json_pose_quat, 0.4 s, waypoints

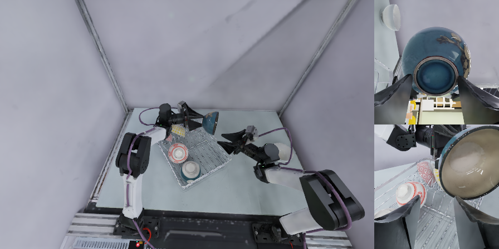R 340 -72 237, 46 86 22, 88 -48 0, 42. L 449 29 243, 23 -97 1, 5 2 100, 59. Camera -83 70 830, 65 3 -76, 4 -100 -1
{"right": {"position": [0.340, -0.072, 0.237], "rotation": [0.399, -0.537, -0.321, -0.671], "gripper": 0.042}, "left": {"position": [0.449, 0.029, 0.243], "rotation": [0.708, 0.696, 0.100, 0.063], "gripper": 0.059}}

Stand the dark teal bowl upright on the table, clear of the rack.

{"right": {"position": [0.341, -0.073, 0.236], "rotation": [0.398, -0.540, -0.318, -0.670], "gripper": 0.043}, "left": {"position": [0.445, 0.028, 0.254], "rotation": [0.712, 0.692, 0.091, 0.072], "gripper": 0.042}}
